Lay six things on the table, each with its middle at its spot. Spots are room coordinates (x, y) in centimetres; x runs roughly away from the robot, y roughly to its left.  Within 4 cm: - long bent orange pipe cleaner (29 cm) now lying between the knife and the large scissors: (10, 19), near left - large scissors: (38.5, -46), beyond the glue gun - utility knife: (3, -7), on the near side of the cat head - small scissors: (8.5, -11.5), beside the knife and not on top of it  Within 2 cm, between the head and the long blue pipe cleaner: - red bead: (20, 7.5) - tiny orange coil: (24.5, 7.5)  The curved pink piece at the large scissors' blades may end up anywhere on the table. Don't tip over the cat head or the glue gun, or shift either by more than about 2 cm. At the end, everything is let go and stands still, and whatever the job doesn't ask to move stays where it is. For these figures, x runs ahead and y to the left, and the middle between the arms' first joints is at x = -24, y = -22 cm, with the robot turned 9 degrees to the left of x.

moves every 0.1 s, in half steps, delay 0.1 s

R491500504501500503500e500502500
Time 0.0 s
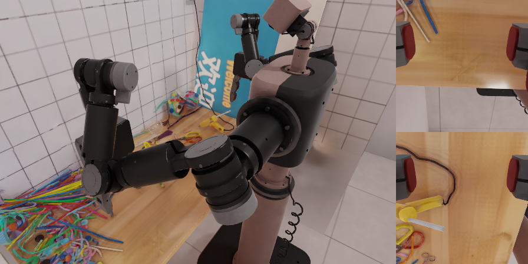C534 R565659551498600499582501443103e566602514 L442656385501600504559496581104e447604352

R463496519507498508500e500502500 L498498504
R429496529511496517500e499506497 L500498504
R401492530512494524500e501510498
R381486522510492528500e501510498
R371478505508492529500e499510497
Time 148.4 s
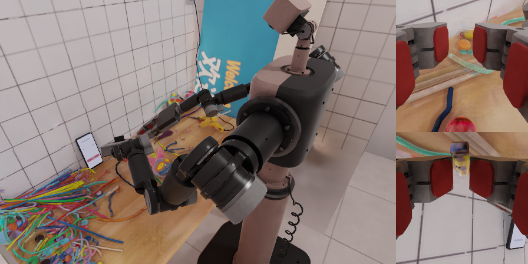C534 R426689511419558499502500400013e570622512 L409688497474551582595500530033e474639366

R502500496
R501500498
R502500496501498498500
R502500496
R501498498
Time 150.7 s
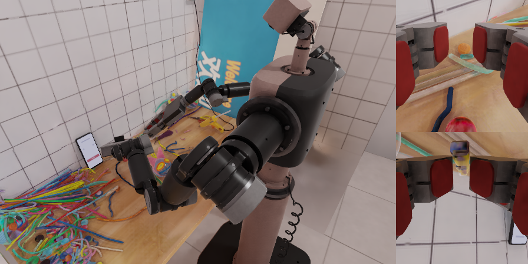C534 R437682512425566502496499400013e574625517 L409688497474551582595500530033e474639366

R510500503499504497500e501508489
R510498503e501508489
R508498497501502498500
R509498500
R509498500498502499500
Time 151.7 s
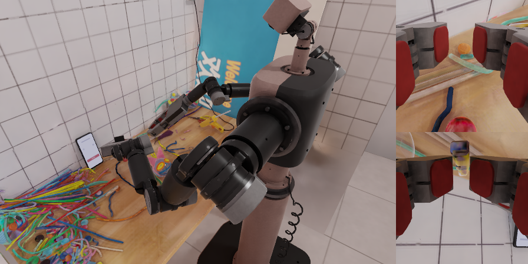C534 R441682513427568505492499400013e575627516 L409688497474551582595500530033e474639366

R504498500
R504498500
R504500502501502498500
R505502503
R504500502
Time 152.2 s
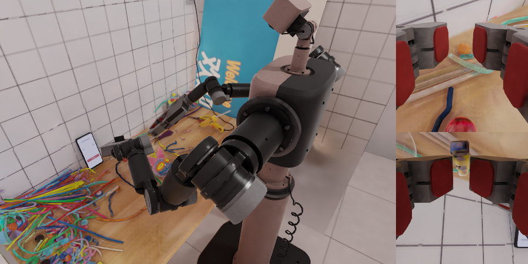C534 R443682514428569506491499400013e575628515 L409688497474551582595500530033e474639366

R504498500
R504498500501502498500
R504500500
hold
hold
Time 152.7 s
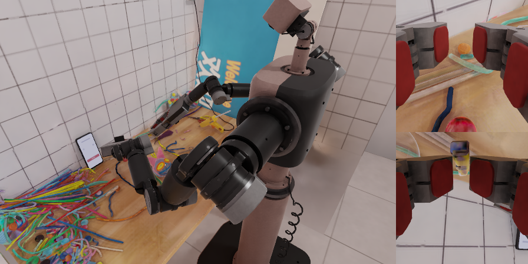C534 R444682514429570507490500401013e575628515 L409688497474551582595500530033e474638366

hold
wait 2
L498502508
L498502517
L498502517
L498502517
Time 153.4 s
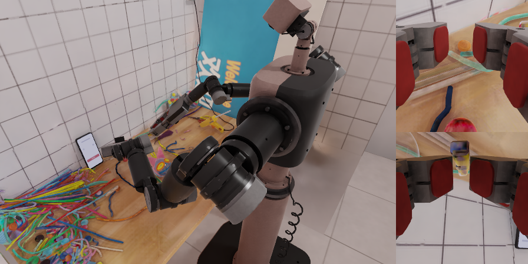C534 R444682514429570507490500401013e575628515 L408690499474552581595500531033e473637368

L499500511
L499500511
L498502517
L498502517
L499502515
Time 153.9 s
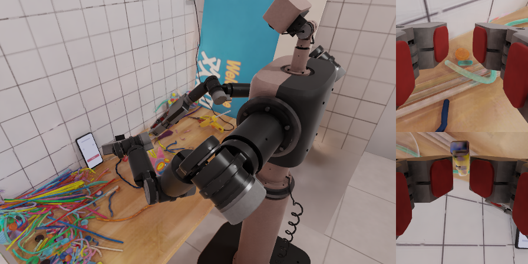C534 R444682514429570507490500401013e575628515 L408690503474552581595500530033e473634371

L498500512
L499504506
L499508502
L500510500
L500510500
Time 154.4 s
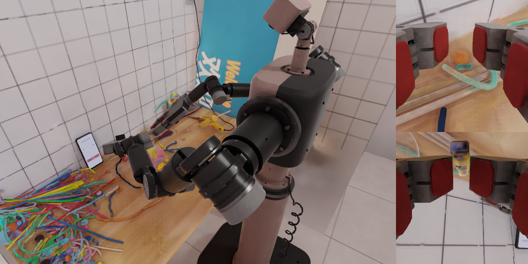C534 R444682514429570507490500401013e575628515 L408692504474552581595500530033e472632373

L500508500
L500504500
L500504500
L500506500
L500506500
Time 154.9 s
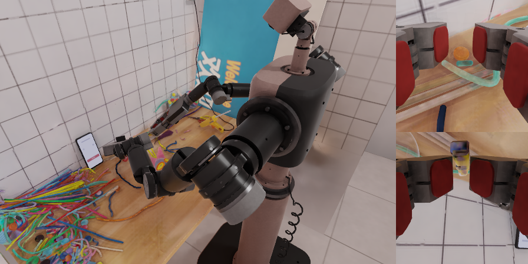C534 R444682514429570507490500401013e575628515 L408693504474552581595500530033e472632373

L502506501
L500504500
L500504500
L501504498
L501504498
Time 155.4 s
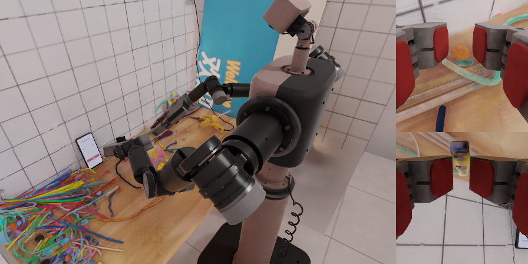C534 R444682514429570507490500401013e575628515 L407694505474552582595500531033e472631374

L501504498
L502504496
L502504496
L499504497
L499504497
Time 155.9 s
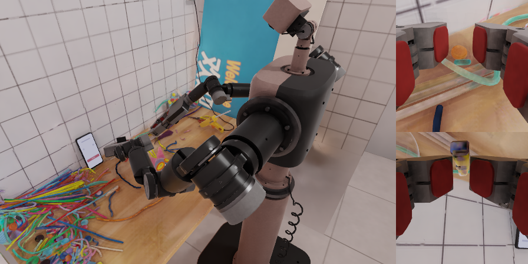C534 R444682514429570507490500401013e575628515 L408694505474551582595499530033e472632373

L500504496e509508500
Le509508500
hold
hold
hold
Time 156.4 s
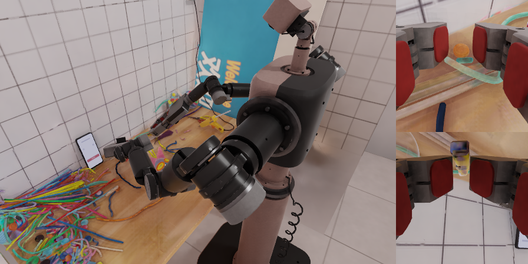C534 R444682514429570507490500401013e575628515 L408694504474551582595501530033e473632373

hold
L500494504
L497486510
L498490508
L500502504
L498502504
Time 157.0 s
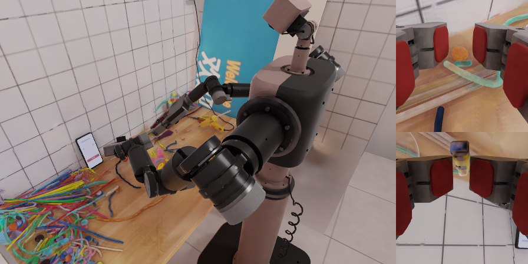C534 R444682514429570507490500401013e575628515 L408694505474552582595500530032e473631374

L500502500
L501502498
L501506498
L501504498
L499502497
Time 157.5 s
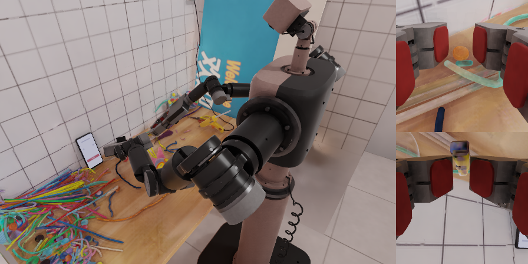C534 R444682514429570507490500401013e575628515 L408694505474551582595500530033e473631375

L499504497
L502506496
L501504498
hold
hold
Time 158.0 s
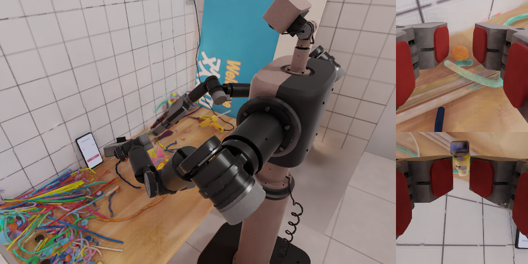C534 R444682514429570507490500401013e575628515 L408694505474551582595500530032e473631374

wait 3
L500500500499498502485
L499498502498498504485
hold
L499500502
hold
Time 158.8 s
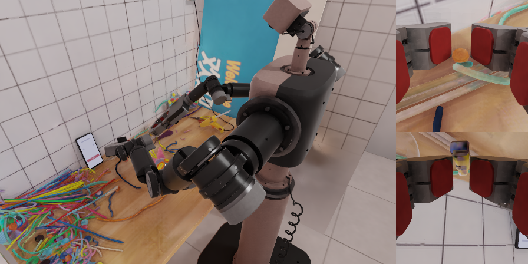C534 R444682514429570507490500401013e575628515 L408695505473551581595502531017e474632375

hold
hold
hold
L501496498
L501492498
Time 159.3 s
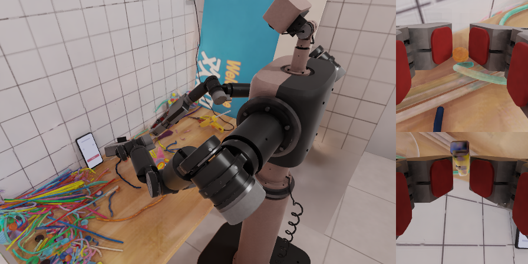C534 R444682514429570507490500401013e575628515 L408695505473552581595502531017e474632375

L502490496
L505484496
L506470492
L509458491
L509454491
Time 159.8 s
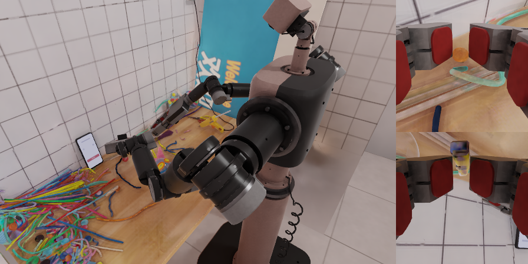C534 R444682514429570507490500401013e575628515 L410688504473552581595501531017e476635373

L510462489
L505478496
L500496500
hold
hold
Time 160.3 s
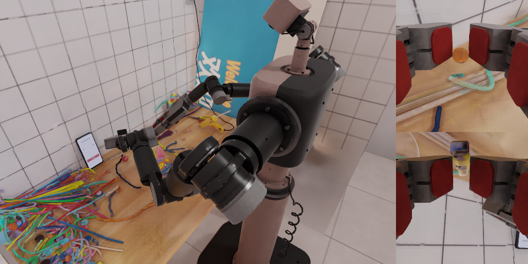C534 R444682514429570507490500401013e575628515 L411683502473551581595501531017e477637371

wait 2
L495502488e496502491
L484506462499500497500e483506471
L474506433497502496500e468508448
L473502412496508498500e461508428
L486496405496512498500e457504417
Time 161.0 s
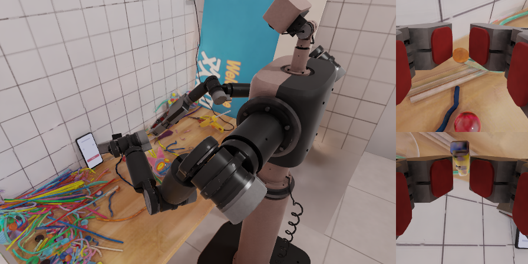C534 R444682514429570507490500401013e575628515 L407684492475553581596500529017e473638364

L503490407496514500500e461498415
L518484417495518502500e465492419
L522488435495516502500e475490435
L517490462497510501500e487494460
L504498484e496498482
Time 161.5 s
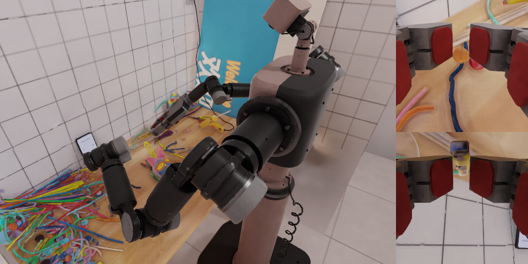C534 R444682514429570507490500401013e575628515 L411681472487556582599501515017e464637345

hold
hold
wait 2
L524514483499506502500e501504476
L581544447494522503500e498502425
L634566419491536500500e496492394
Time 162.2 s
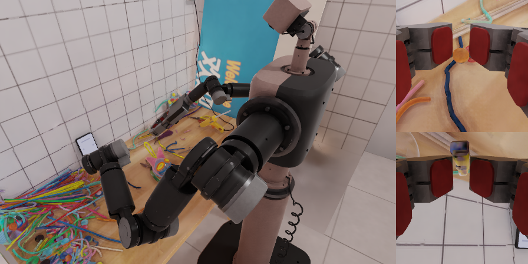C534 R444682514429570507490500401013e575628515 L419684466493557582600502507017e463637338

L619556426492530498500e498486413
L551532461495512497500e500492462
L511508492
hold
hold
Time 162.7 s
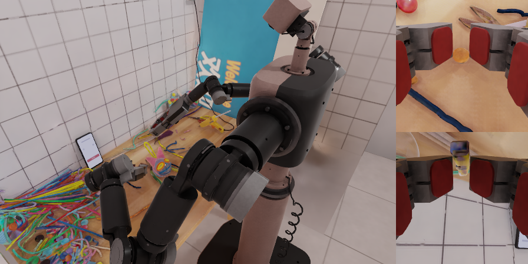C534 R444682514429570507490500401013e575628515 L435692456506561579600500493017e463636325

hold
L500510500
L500520500
L500514500
L500508500
L500502500500500500521
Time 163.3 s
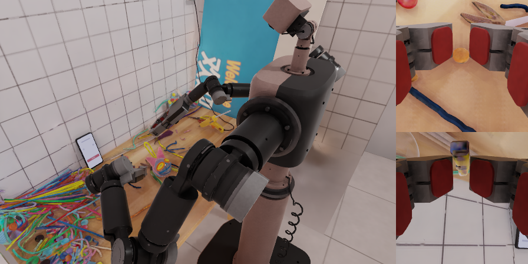C534 R444682514429570507490500401013e575628515 L435695456505561579600501493017e464636325

L500500500500500500521
L500498500500500500506
L500496500
L497492496
L497486494
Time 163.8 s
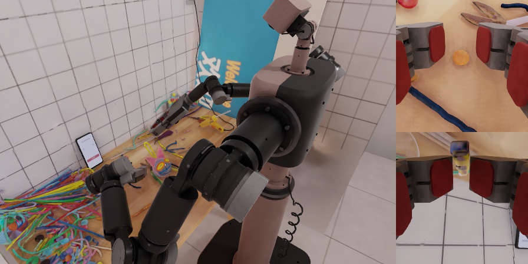C534 R444682514429570507490500401013e575628515 L435694456505560580600501493037e463636325

L492478489500500500530
L489474486500500500531
L489470483500500500479
L490466481500500500469
L489472483500498500539
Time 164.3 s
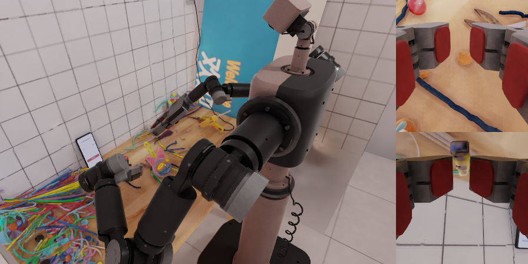C534 R444682514429570507490500401013e575628515 L433688453505560579600501493032e462633322

L490480488500498500529
L497490494500500500509
hold
hold
hold
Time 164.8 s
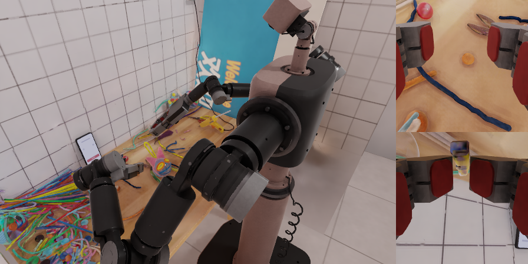C534 R444682514429570507490500401013e575628515 L431684451505560580600500493066e461632320

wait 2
R501502489499496502500
R503504477498490504500
R504504484499492502500
R503504486501494503500
R503504477501490503500
R504506484501492503500
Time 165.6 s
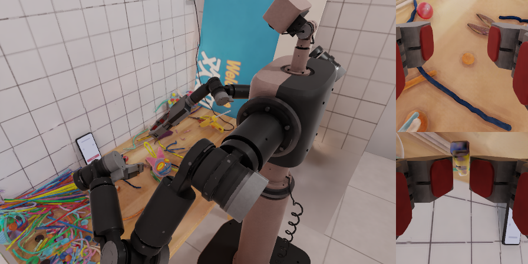C534 R444682508426567501498499400013e578631516 L431684451505560580600500493066e461632320

R504504484501494503500e511518492
R506506476501490503500e512518490
R502504483499494502500
R500510487499496502500
R499514484500494504500
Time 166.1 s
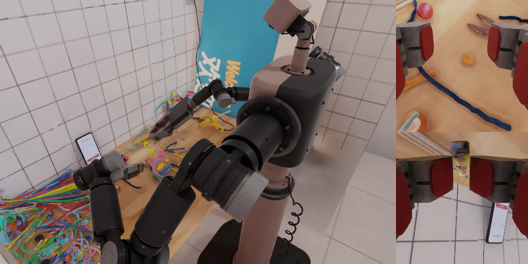C534 R445683503424565496504499400013e580634515 L431684451505560580600500493066e461632320

R501516485501494503500
R495510493
R486502497
R485500499e489494486
R486498497
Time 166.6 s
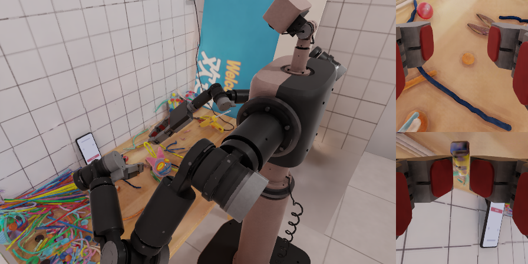C534 R443686501424565495507500400013e580634515 L431684451505560580600500493066e461632320

R487500495
R488500498
R489498499
R491498500
R492500498
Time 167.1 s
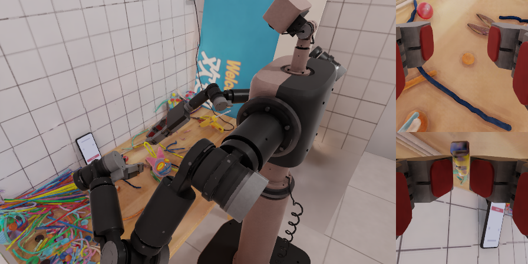C534 R440686501424565495507500400013e578632513 L431684451505560580600500493066e461632320

R492500498
R494500499
R494498499
R494498499
R494498499
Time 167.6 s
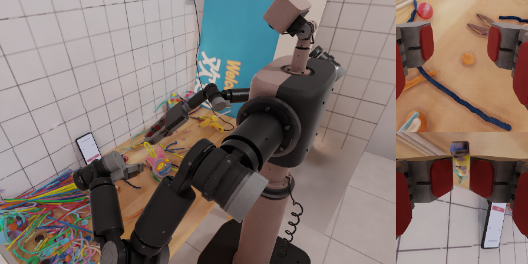C534 R438686501424565495507500400013e576631512 L431684451505560580600501493066e461632320

R494500499
R494500499e497492510
R496498500e497494510
R496498500
R496500500
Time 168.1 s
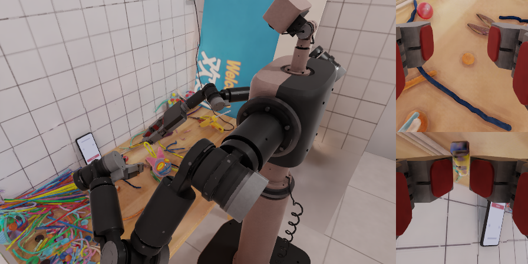C534 R437686500424564494507500400013e575629513 L431684451505560580600500493066e461632320

R496500500
R496500500
R496500500
R495498497
R496498498
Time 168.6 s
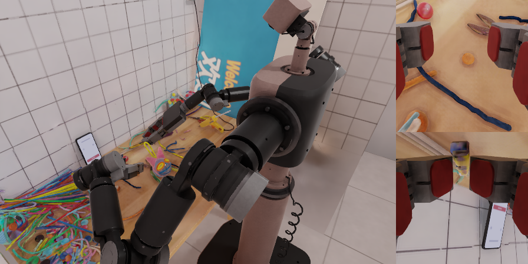C534 R436686501424565495507500400013e574628512 L431684451505560580600500493066e461632320

hold
hold
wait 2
R503488499
R506476501
R512458502
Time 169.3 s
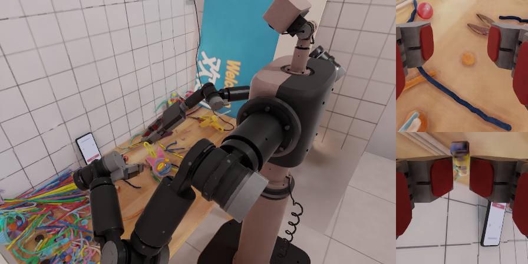C534 R436684500424564494507500400013e574627512 L431684451505560580600501493066e461632320

R517442502
R508464502
R501492503
hold
hold
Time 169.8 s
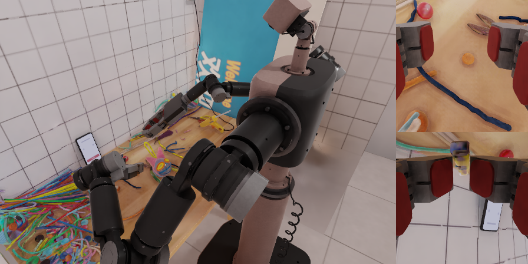C534 R437675500423564494507500400013e574627515 L431684451505560580600501493066e461632320

hold
R507504499e504504502
R522506493497494496500e510510507
R544510484497488492500e514514512
R564510477498484490500e520520517
R583510466499476488500e526522520
R600506459499470488500e531524523
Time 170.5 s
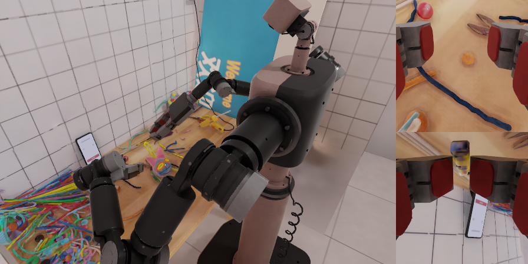C534 R449677496429569486518498402013e578630517 L431684451505560580600500493066e461632320

R612500454500464491500e534526522
R617490448503458495500e536524521
R619486449505458498500e535522520
R613484459506460501500e533518519
R600484468506462501500e526514516
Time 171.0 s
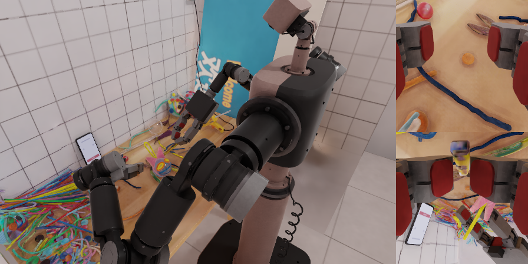C534 R480676482443574464553499415013e586636523 L431684451505560580600501493066e461632320

R576490479508472502500e520510510
R544494489505484503500e514508507
R517500498502494501500e507504504
hold
hold
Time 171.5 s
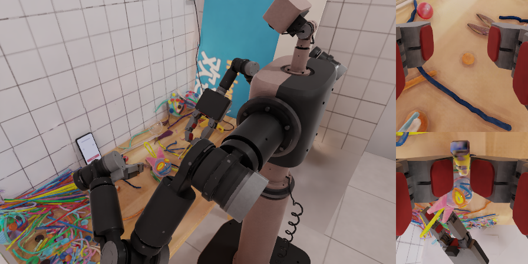C534 R494674478449575457567503426013e591639524 L431684451505560580600501493066e461631320

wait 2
R502504492497498501500e505506496
R504512466492494503500e514520482
R510522438486488506500e527538465
R515528415481486510500e542552445
R518534404477488513500e556560430
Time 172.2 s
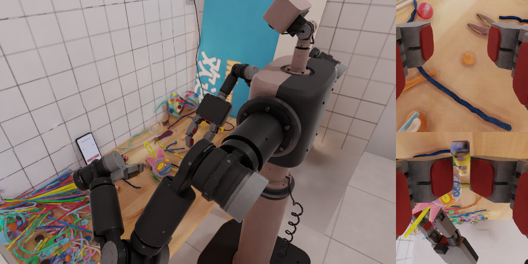C534 R496678469450570449572501431013e595644519 L431684451505560580600501493066e461631320

R522534401474490516500e567558418
R524530406473494518500e574550410
R521530421477498515500e573536407
R522532435480504512500e572524409
R520528452485508512500e570514417
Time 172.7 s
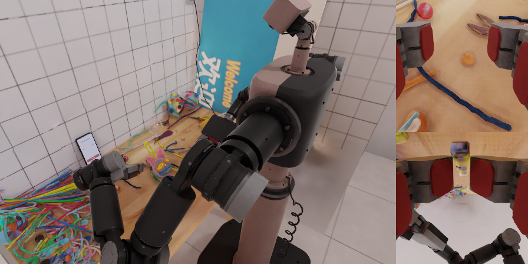C534 R501685446444548433576499436013e612656498 L431684451505560580600501493066e461631320

R520528465490508511500e562504428
R516524477493508505500e545500447
R511514488495506502500e525498468
R505504496e509498487
hold
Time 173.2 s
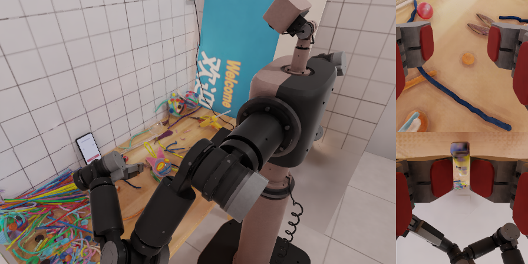C534 R504691439436538433572499431013e625658483 L431684451505560580600501493066e461631320

hold
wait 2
R500510500
R500518500
R500514500
R500506500e508504520
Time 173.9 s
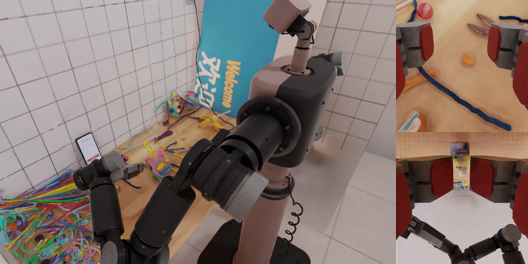C534 R504693439436538434572499430013e625658483 L431684451505560580600501493066e461631320

R502506501e509504522
R503506499503498499527
R500500500500500500527
R500496500500500500508
hold
